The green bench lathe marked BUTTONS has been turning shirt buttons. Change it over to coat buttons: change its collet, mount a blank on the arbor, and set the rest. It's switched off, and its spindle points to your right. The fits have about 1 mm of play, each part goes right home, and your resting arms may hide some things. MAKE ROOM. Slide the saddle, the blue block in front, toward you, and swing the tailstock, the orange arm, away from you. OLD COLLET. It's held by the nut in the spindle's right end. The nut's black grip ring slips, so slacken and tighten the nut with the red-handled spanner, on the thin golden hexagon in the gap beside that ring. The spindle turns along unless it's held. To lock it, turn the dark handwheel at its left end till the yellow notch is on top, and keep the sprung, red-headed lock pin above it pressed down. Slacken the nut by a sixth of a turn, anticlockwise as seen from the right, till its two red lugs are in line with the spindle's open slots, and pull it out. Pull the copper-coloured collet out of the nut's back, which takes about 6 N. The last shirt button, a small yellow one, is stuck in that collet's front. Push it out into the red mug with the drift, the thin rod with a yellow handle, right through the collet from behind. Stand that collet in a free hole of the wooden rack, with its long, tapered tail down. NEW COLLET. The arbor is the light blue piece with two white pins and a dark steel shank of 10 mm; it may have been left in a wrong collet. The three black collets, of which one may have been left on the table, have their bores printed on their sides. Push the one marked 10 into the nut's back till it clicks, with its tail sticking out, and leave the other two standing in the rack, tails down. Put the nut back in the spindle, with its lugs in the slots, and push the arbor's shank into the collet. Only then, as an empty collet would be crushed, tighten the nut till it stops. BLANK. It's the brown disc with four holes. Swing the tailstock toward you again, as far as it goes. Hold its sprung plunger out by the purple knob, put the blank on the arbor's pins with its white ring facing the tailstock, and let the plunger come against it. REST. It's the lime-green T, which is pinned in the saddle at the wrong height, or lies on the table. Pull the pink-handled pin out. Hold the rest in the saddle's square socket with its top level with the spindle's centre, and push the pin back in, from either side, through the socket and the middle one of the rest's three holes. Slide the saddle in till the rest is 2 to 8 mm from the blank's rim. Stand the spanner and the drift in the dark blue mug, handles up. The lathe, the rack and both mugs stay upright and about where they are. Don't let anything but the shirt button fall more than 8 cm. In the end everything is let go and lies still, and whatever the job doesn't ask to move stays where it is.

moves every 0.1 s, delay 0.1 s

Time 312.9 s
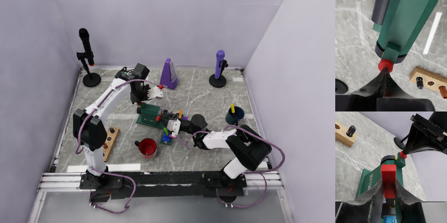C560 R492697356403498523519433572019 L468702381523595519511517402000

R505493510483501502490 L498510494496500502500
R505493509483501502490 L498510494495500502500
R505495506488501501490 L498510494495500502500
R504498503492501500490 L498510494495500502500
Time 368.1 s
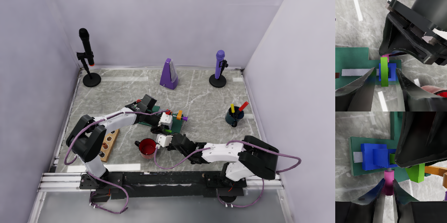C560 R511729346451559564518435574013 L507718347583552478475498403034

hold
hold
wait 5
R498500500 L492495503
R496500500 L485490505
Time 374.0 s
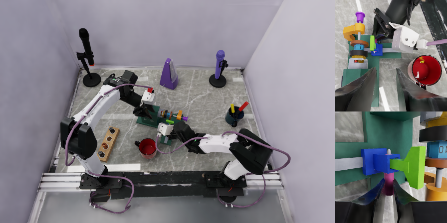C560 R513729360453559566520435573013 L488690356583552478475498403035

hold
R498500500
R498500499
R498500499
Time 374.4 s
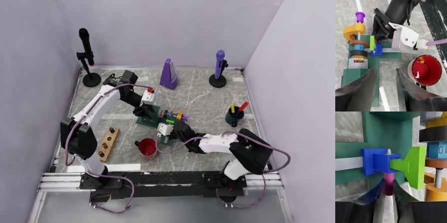C560 R513729360453559565519434573013 L488690356583552478475498403035

hold
hold
R498500499
R498500498
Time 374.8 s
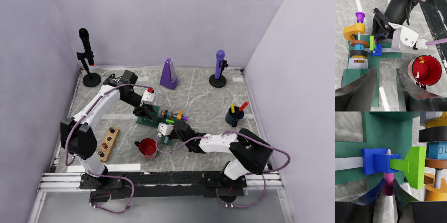C560 R513729360452559565519434573013 L488690356583552478475498403035

R499500498
R499500497
R499500497
R499500497
R499500497
R499500497
R499501497
R499500497
R499500497
R499500497
R499500497
R499500497
R499500497
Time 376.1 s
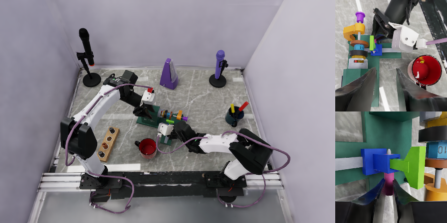C560 R513729360452558566519434573013 L488690356583552478475498403035

R499500497
R500500498
R501500499
R501500499499499500520
R501500499499499500520
R501500499499499500518
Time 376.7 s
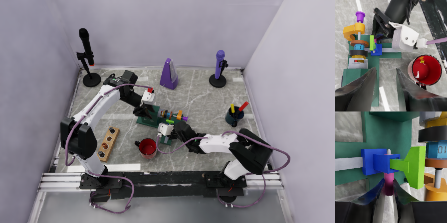C560 R512729360450557565519434573022 L488690356583552478475498403035

R510506500498503496500
R516509502498505494500
R517509502498505493500
R516509502498505494500
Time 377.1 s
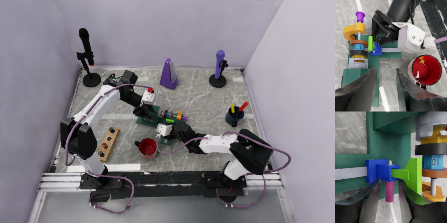C560 R508727359445555563519435573032 L488690356583552478475498403035

R520504495498505494500
R522499489499504494500
R524494484499503495500
R523493480498502496500
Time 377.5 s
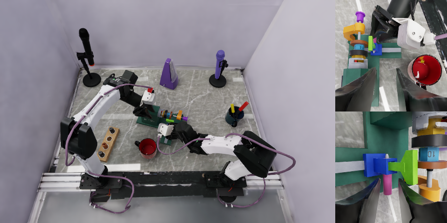C560 R512724359447554565520433572032 L488690356583552478475498403035

R523492478496502495500
R524493476494501493500
R526486477493500492500
R526478479493500492500
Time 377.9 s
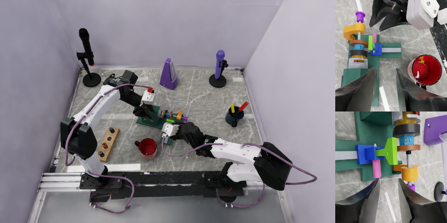C560 R517715355447551568523432569032 L488690356583552478475498403035

R524469481494500493500
R522463484494500493500
R517482487493500492500
R513501490492500491500
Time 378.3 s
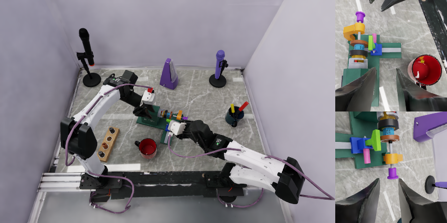C560 R522699351447549569524431568032 L488690356583552478475498403035

R508518492492499491500
R506520493493499492500
R503515496494499494500
R502514496495499495500
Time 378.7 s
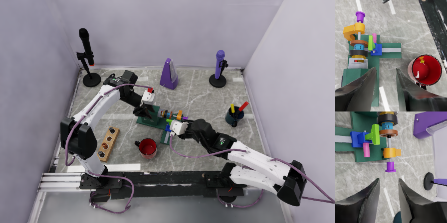C560 R524699350449553567522432570032 L488690356583552478475498403035

R500511497496499496500
R499507498497499498500
R499502499
R498499500
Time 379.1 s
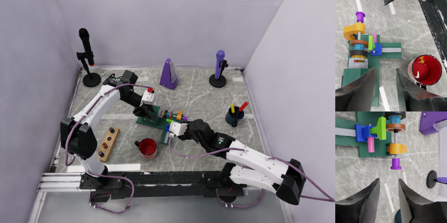C560 R525702349451558565518434573032 L488690356583552478475498403035

R498498500
R498497501
R498497501
R499497501
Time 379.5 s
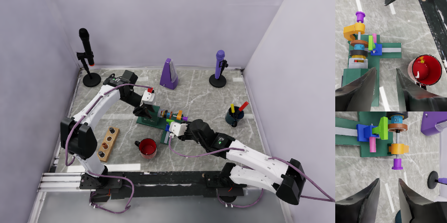C560 R525702349451559565518434573032 L488690356583552478475498403035

R499497501
R499498501
R499498501
R499498501
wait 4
R496503502499507504500
R493506503498514508500
R490509504497520511506
R490509504498524513506
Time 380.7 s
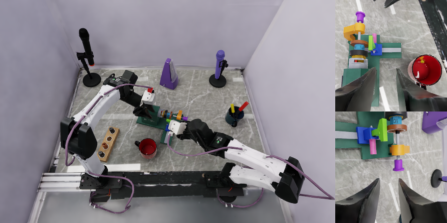C560 R524704349453559566524437574032 L488690356583552478475498403035

R491507506498526514507
R493506507498528515500
R493505508499529515505
R492504507499529516500
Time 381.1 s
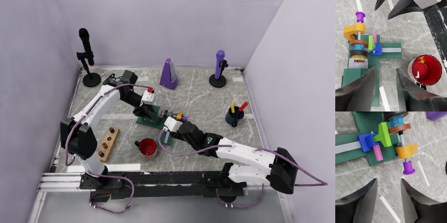C560 R520708350462558572546444569040 L488690356583552478475498403035

R492504507499529516506
R493504506499529516500
R494505506499529515505
R495506505499528514500
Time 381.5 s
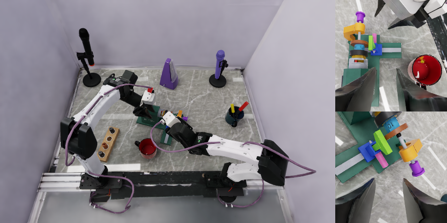C560 R516711351473557578569454557046 L488690356583552478475498403035

R497508504498528513505
R499511502497528512500
R501513501497528511506
R502514500497528510500
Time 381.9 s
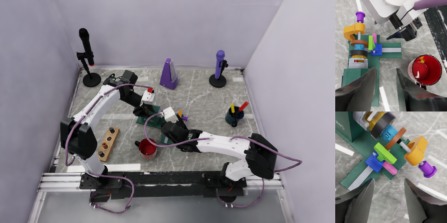C560 R512713353484556581587469539051 L488690356583552478475498403035

R503514499497528509505
R503514499497528508500
R504514499497527508505
R506515498496527507500
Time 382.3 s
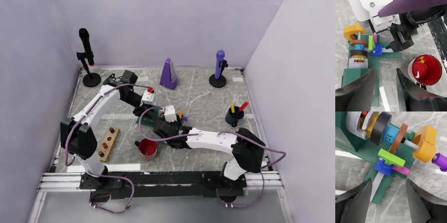C560 R508717354496560580597484517057 L488690356583552478475498403035

R508517499497525506500
R508519500497524504500
R510522501498520502500
R512522502499517500500
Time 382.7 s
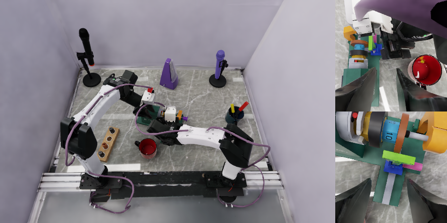C560 R504722355505564576600497496059 L488690356583552478475498403035

R513519502500514499500
R513514503500511497500
R512511504501509497500
R512509503501507496500
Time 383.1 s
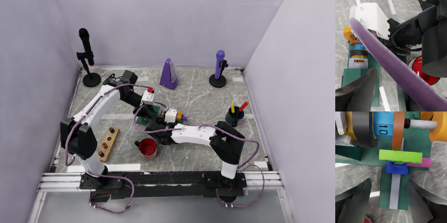C560 R503728355511566574599502483059 L488690356583552478475498403035

R512510502500506495500
R512510502500505495500
R511510502500505495500
R513508500500504494500
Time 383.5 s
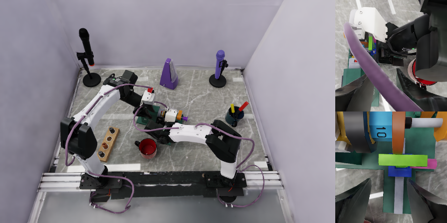C560 R502731357513567573597504478059 L488690356583552478475498403035

R512505499500502494500
R512503499500501493500
R513502498500501493500
R513502498500501493500
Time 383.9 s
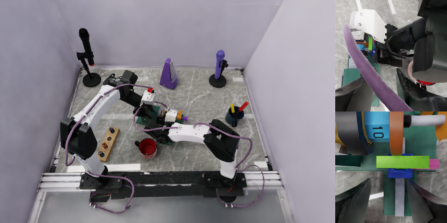C560 R502732357514567573597505476059 L488690356583552478475498403035

R513503498500501493500
R513503498500500493500
R511502499501500494500
R509501500501500495500
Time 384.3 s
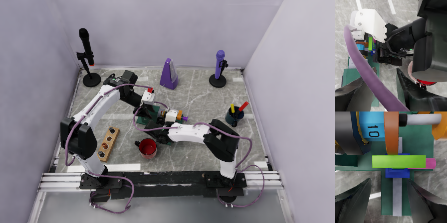C560 R503732357516568572597503476059 L488690356583552478475498403035

R507501500501500496500
R505501500
R503502499
R502502499
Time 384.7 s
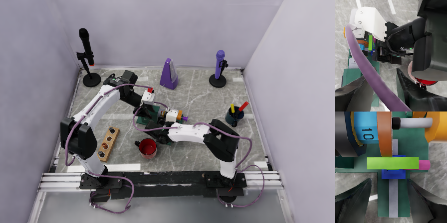C560 R505732357518566573597500475059 L488690356583552478475498403035

R501502499
R501502499
R501502499
R501502499
R501502499
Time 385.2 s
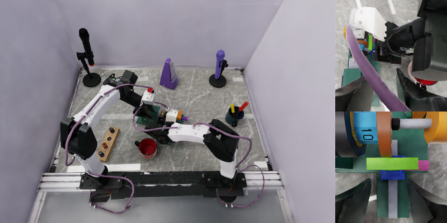C560 R505732357519566573597500475059 L488690356583552478475498403035

hold
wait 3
R501502501
R502504503
R501504503
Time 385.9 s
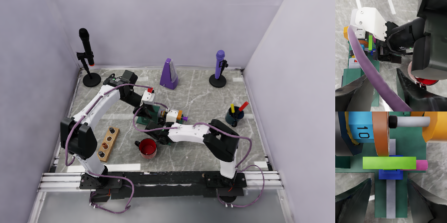C560 R506733356519566573597498476059 L488690356583552478475498403035

R500503505
R498504506
R498504505
R498505506
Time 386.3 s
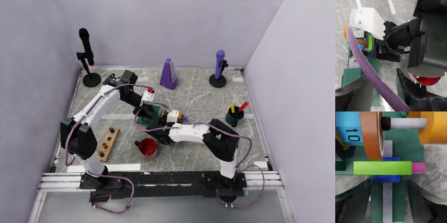C560 R508734357520566572597497476059 L488690356583552478475498403035

R497505506
R496504505
R496503504
R495501503
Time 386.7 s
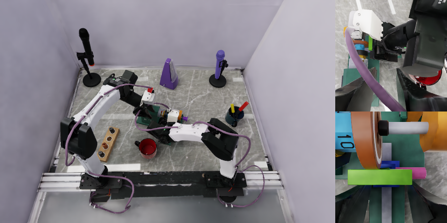C560 R508736359520566573597497475059 L488690356583552478475498403035

R496500502
R496500502
R496500501
R497500501
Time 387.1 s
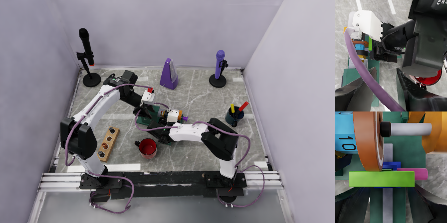C560 R508736359520566573597498476059 L488690356583552478475498403035

R497500500
R498500500
hold
hold
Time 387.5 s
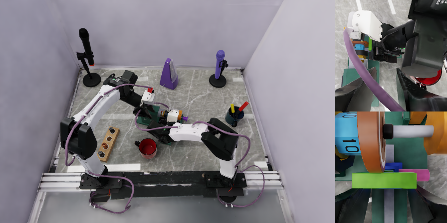C560 R507736359519565573597499475059 L488690356583552478475498403035

hold
hold
R499500499500500500460
R499500500500500500460
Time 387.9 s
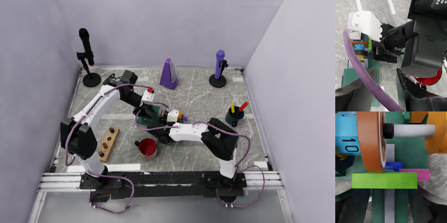C560 R507736359519566573597499476054 L488690356583552478475498403035

R499500499500500500460
R499500499500500500462
R499500498500500500462
R498500497500500500462
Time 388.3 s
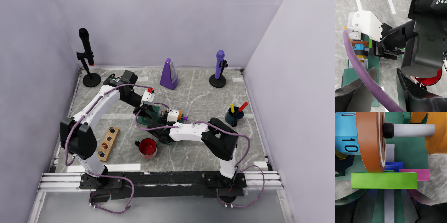C560 R507736359519566573597499476040 L488690356583552478475498403035

R498500497
R499500497
R499500497
R499500497
R499500497
R499500497
R499500497
R499500497
R500500498
R500499498
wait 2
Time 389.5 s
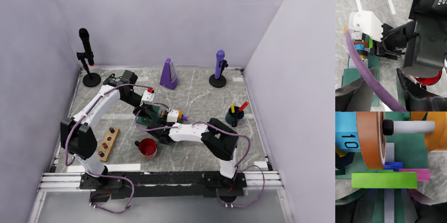C560 R507736359519566573597499476040 L488690356583552478475498403035

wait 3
R500500500
hold
R499499500
R499499499
hold
hold
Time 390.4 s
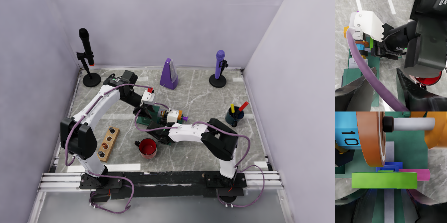C560 R507736358519566573597499475040 L488690356583552478475498403035

hold
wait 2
R499499501500500500524
R499499501500500500524
R498496498500500500523
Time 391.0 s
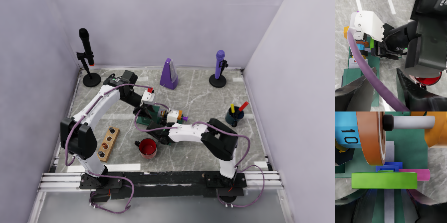C560 R507736358520566572597498475050 L488690356583552478475498403035

R497492495
R496488492
R495485491
R498479491
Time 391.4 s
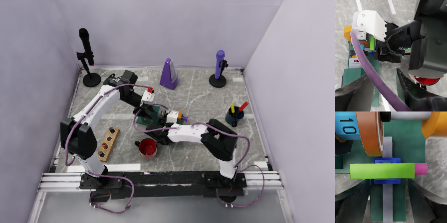C560 R507735356521567571597497475063 L488690356583552478475498403035

R501473491
R507463490503500502500
R511453489503500503500
R516447487504500503500
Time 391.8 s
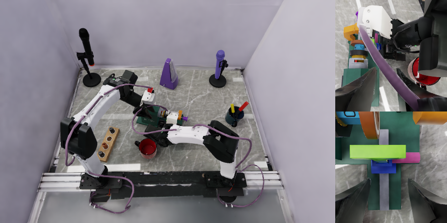C560 R508731352522567571597495475063 L488690356583552478475498403035

R521447486503500503500
R526450483503500501500
R529453482
R523467487
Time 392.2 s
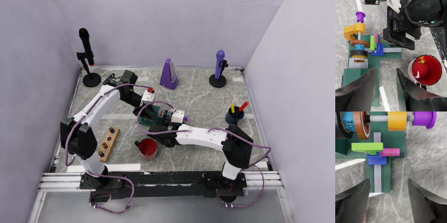C560 R513718347520567571597498475063 L488690356583552478475498403035

R516479494
R508489500
R504493502
R502492503503500500500
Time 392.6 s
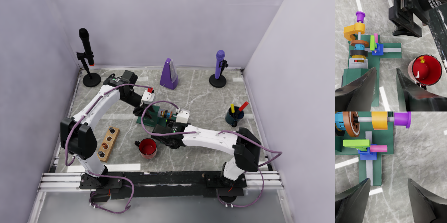C560 R517713344521568571597497474063 L488690356583552478475498403035

R501492504503499501500
R501492504503499501500
R500493504503499501500
R500494503503500501500
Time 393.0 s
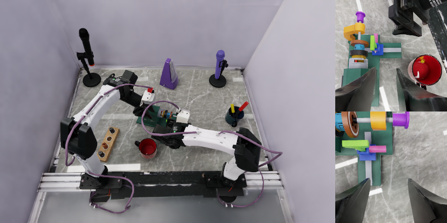C560 R517712344521567571597497474063 L488690356583552478475498403035

R500497503
R499499502
hold
hold
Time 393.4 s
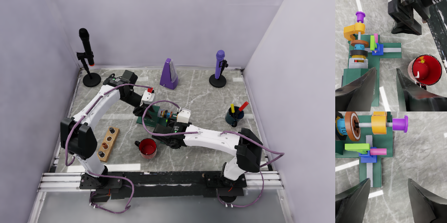C560 R518711344521566573597498474063 L488690356583552478475498403035

hold
hold
hold
hold
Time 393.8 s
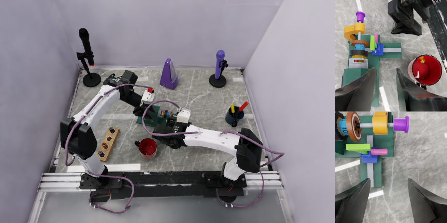C560 R517711344520565573597498474063 L488690356583552478475498403035

hold
hold
hold
hold
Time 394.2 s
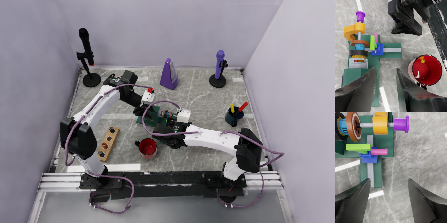C560 R517711344520565573597498474063 L488690356583552478475498403035

hold
hold
hold
hold
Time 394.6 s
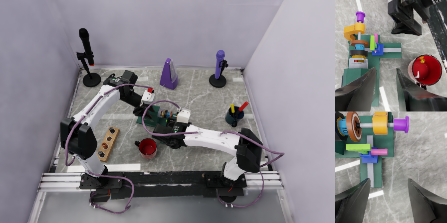C560 R517711344520565573597498474063 L488690356583552478475498403035

hold
hold
